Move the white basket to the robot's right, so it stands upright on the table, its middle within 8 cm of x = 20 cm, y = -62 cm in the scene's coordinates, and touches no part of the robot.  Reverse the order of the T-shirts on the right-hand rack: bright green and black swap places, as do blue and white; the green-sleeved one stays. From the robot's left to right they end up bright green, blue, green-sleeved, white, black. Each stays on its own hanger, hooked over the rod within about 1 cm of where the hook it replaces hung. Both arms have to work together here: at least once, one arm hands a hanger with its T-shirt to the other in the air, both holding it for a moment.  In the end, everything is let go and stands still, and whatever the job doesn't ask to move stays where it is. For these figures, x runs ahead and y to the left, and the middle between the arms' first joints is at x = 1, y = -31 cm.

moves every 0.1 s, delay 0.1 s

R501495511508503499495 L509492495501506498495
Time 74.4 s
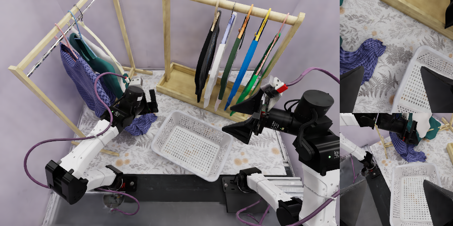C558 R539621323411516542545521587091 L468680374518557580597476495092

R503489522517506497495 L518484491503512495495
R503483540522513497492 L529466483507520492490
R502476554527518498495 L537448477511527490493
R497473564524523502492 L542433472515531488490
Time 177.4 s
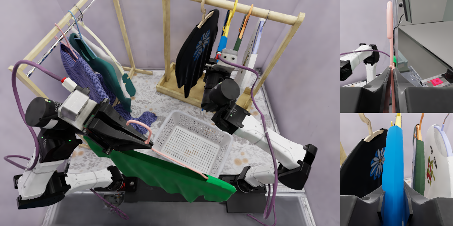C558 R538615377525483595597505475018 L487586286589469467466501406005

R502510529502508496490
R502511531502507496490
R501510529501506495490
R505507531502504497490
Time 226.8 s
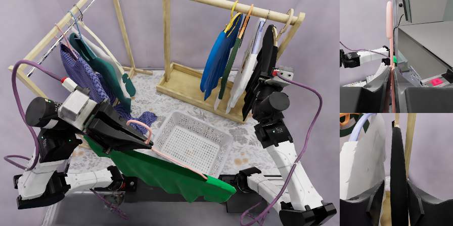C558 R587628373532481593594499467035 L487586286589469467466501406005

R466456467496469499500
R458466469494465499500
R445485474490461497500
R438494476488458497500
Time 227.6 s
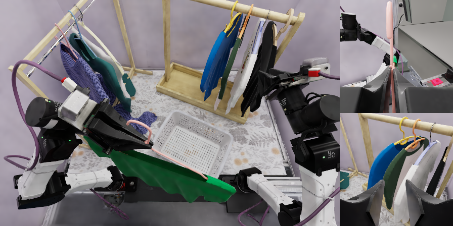C558 R567601352477481595597500523035 L487586286589469467466501406005

R440500462488456494500 L506500510500497499496
R443497458489456494500 L510500516500495499496
R448495455491456495500 L514501523500492499496
R452496453491457495500 L518502528500491500496
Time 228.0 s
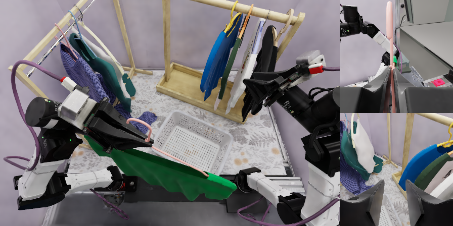C558 R550596340438490578578498562035 L487586288589468469467501405005

R458497452492458495495 L521503532499490500496
R462496450493458495495 L521503536500488500496
R468496451494459495500 L519502536500488499496
R472497452494460496500 L517502536501487498496
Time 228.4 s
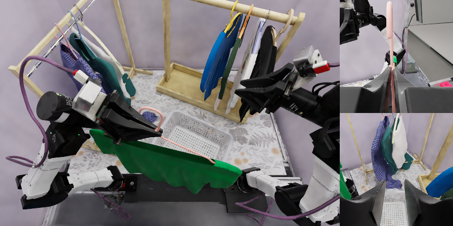C558 R539592327414495551551498586031 L492587295592469475474500403005

R478497456494463496500 L515501535501488498496
R483498458495466496500 L514501534502488498496
R488498468496473497500 L512501534502488498496
R491501477496479497500 L511502533502488499496
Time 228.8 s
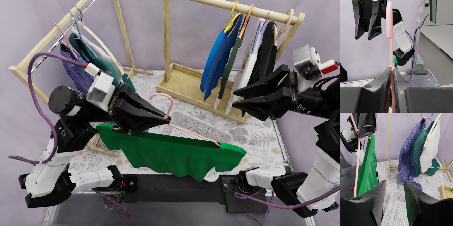C558 R534588317403497524525497597031 L496587302594469483482499402005

R494504487496486498500 L509502528501490499496
R496505493496491498500 L507501523501492499496
R496506497496494498500 L504500516502494498496
R496505500496496499500 L501498511502496498496
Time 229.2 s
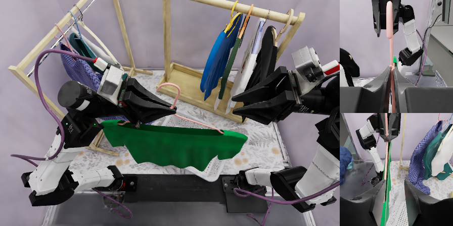C558 R532587311401498510510497599031 L500589310595470491490498400005

R497505501496497499500 L500498508502497498496
R497504502497497499500 L499497506502497498496
R497503504497498499500 L500498505502497498496
R498502501 L500498505502498498496
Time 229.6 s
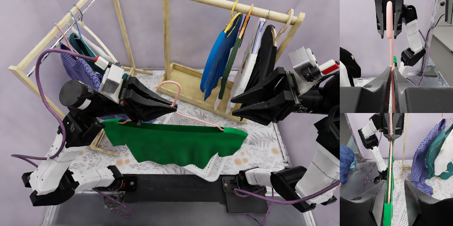C558 R532588311400499508508499600031 L500589311595470493492499400005

R499502502 L500498505502498499496
R500501501 L499499503
hold
hold
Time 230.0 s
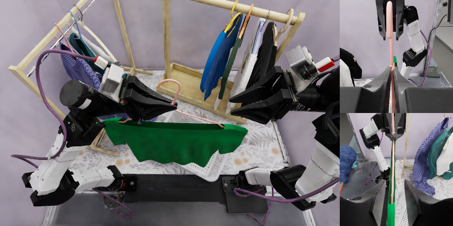C558 R531589311400500506506500600031 L500588312595469494494500400005

hold
hold
hold
hold
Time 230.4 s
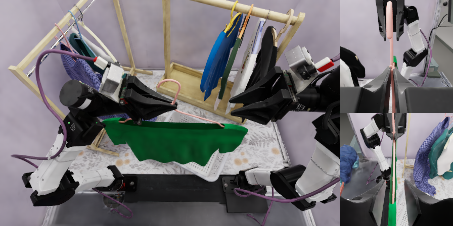C558 R531589311400500506506501600031 L500588312595469494494501400005

hold
hold
hold
hold
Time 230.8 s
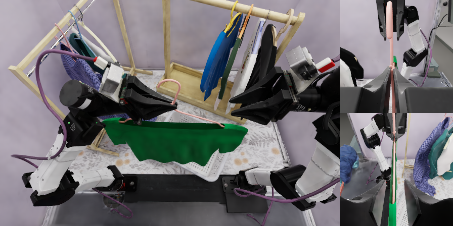C558 R531589311400500506506500600031 L500588312595469494494501400005

R497501503502502501500
R495502507504504502500
R489510509503505502500
R485514510504506503500
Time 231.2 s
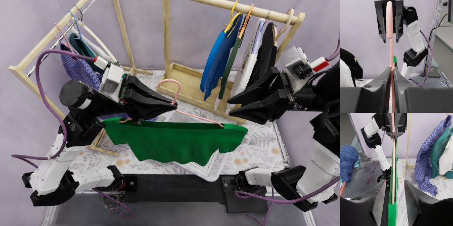C558 R530591312400501505505503600031 L500588312595469494494501400005

R481518507505506503500
R481517510507507504500
R483511514507508504500
R484506517507509504500
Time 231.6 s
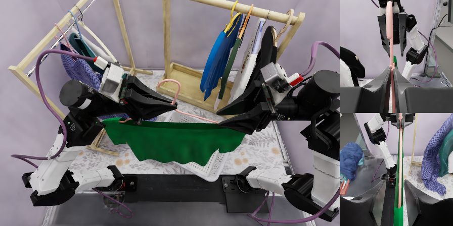C558 R525599309400502502502506600031 L500588312595469494494501400005

R484501515507508504500
R484502513506506504500
R486502513506506504500
R490500512506506504500
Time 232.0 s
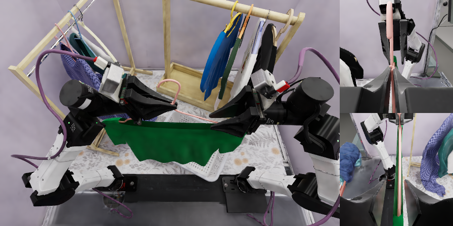C558 R521603310400502504504505600031 L500588312595469494494501400005

R491497509506504504500
R493495505506503504500
R493496503506501504500
R492498502505501503500
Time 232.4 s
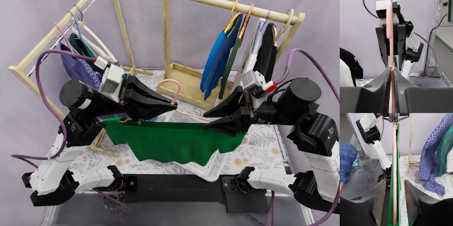C558 R518605311400503505506505600031 L500588312595469494494501400005

R493498503505501503500
R495496504505501503500
R496495505505502503500
R497495506505502503500
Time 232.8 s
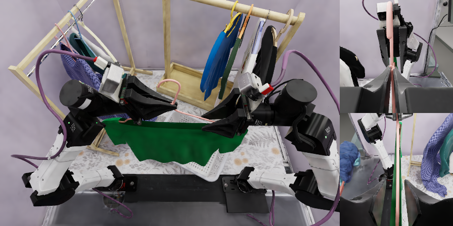C558 R517606310400503504504505600031 L500588312595469494494501400005

R497495506505502503500
R497495505505502503500
R497496505504502503500
R498496503503502502500
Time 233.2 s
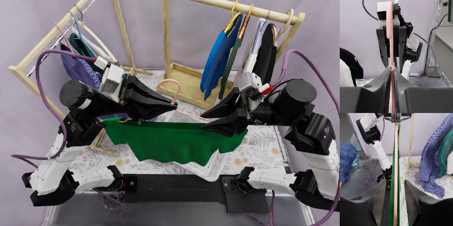C558 R516606311400502505505503600031 L500588312595469494494501400005

R500497501
R501497499
R501498499
R501499499
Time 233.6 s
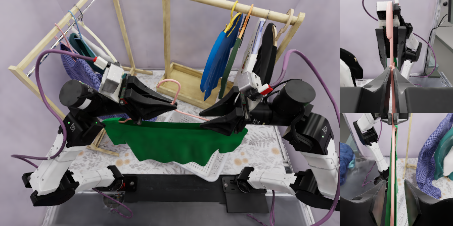C558 R515605312400501507507501600031 L500588312595469494494501400005

hold
hold
hold
hold
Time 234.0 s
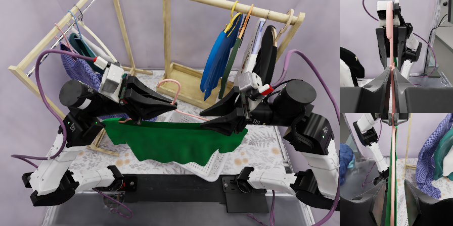C558 R516605312400500507507501600031 L500588312595469494494501400005

hold
hold
hold
R501500499500499500469
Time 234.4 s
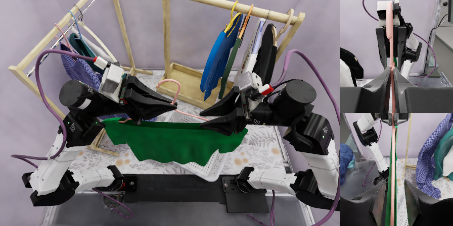C558 R516605312400500507507501600031 L500588312595469494494501400005

R501500499500499500469
R501500499500499500481
hold
hold
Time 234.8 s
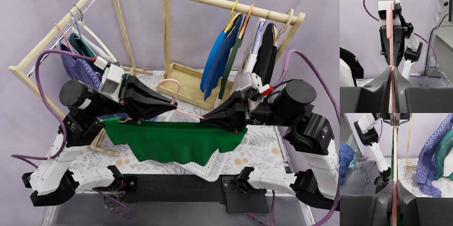C558 R516605311400500506506501600004 L500588312595469494494501400005

hold
hold
hold
hold
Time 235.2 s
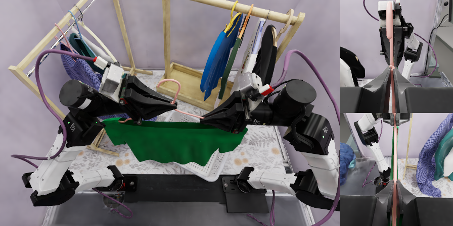C558 R516605311400500506506501600004 L500588312595469494494501400005

hold
hold
hold
hold
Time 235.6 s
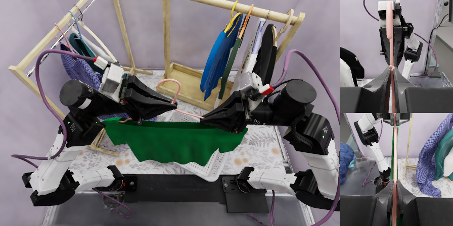C558 R516605312400500506506501600004 L500588312595469494494501400005

hold
hold
hold
hold
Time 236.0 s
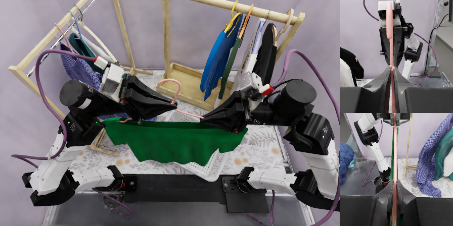C558 R516605312400500506506501600004 L500588312595469494494501400005

hold
hold
hold
hold
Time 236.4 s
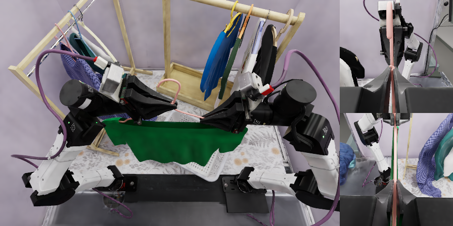C558 R516605312400500506506501600004 L500588312595469494494501400005

hold
hold
hold
hold
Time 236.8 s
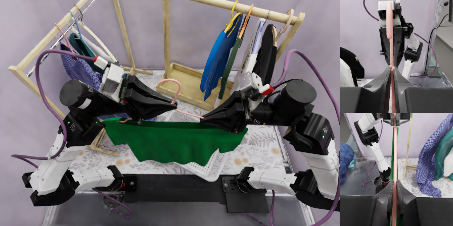C558 R516605312400500506506501600004 L500588312595469494494501400005

hold
hold
hold
hold
hold
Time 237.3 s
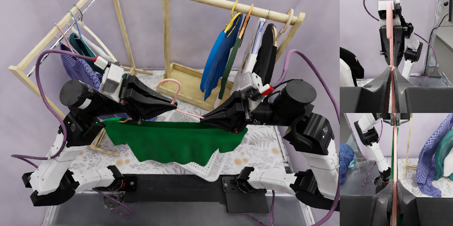C558 R516605312400500506506501600004 L500588312595469494494501400005

hold
hold
hold
hold
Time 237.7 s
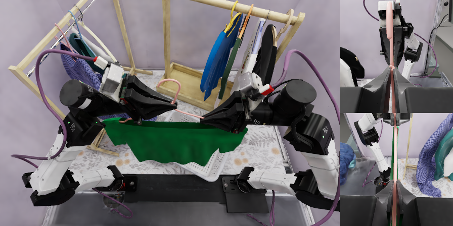C558 R516605311400500506506501600004 L500588312595469494494501400005

hold
hold
hold
hold
hold
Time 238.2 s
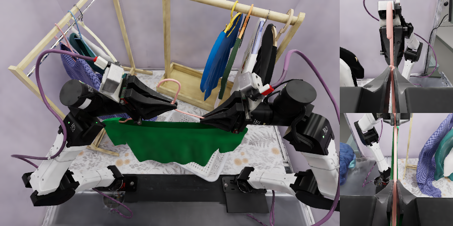C558 R516605311400500506506501600004 L500588312595469494494501400005

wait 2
L500500500500500499530
L500500500500500499530
L501500501500500500526
R498499501 L503503503
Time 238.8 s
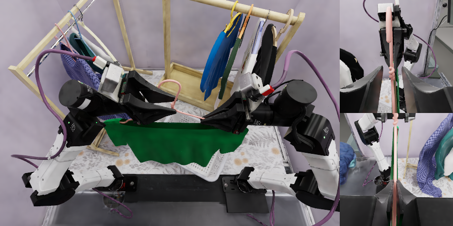C558 R516605311400501506506501600004 L500587312594468494494501400033

R498498502 L503504503
R498498502 L501503502
R498498501 L501503501
R498498501 L493501498499502501500
R498498501 L485499494499505501500
R499499502500501501496 L473495495499504501500
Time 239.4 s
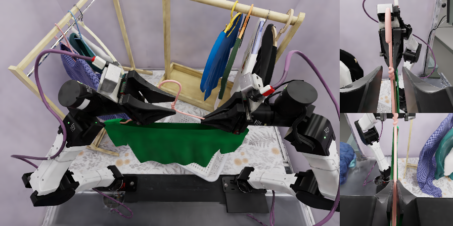C558 R516605311400501506506501600004 L499588312595468493493501400034

R500499503500502501496 L465492497500503500500
R504499508500506501496 L469493498500501500500
R508500512501510501496 L477496497500501500500
R513501518501516500496 L491502495499503501500
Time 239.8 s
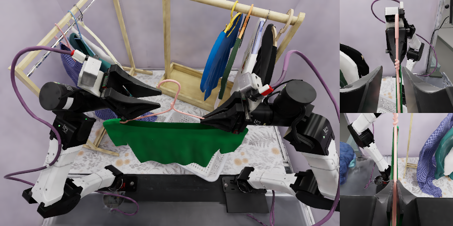C558 R516606312400501507507501600004 L489584314594467496497502400034

R518502522500519500496 L499506501497503502500
R522503525500522500496 L504508507496502503500
R524505528500524500496 L504507508496501502500
R522506532500525499496 L504507509496500502500
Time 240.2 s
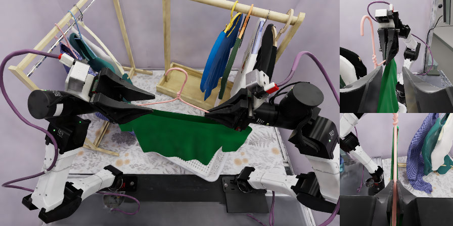C558 R520605317402500522522501598004 L487584310594468493494504400034

R521506535499526499496 L504506510496499501500
R517505541500528499496 L504506510497499501500
R514505545500528500496 L504505509497499501500
R510504548500529500496 L503505508497499501500
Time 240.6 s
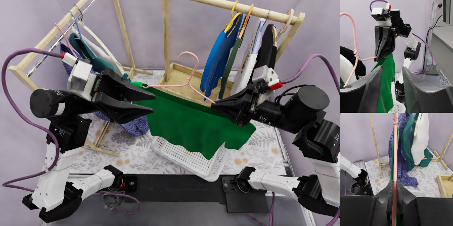C558 R525606325410500544544501590004 L487585312595468493493502400034

R506502551501528501496 L502505506496499501500
R502497553502529502496 L505520513490497504500
R499495554503529503496 L508533521484495508500
R495496555503529503496 L511550530478493511500
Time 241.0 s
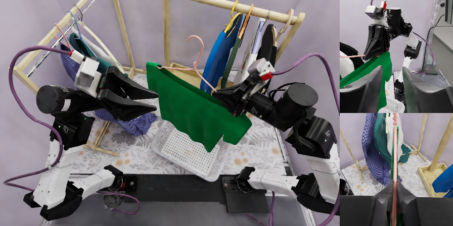C558 R528608336422502563563501578004 L488587314595470494494499400034

R496495555504530504496 L512559533476490513500
R495494554504530504496 L512565534476489515505
R497490550505530505496 L511566533478488516505
R497488546506529505496 L508566531481487517505
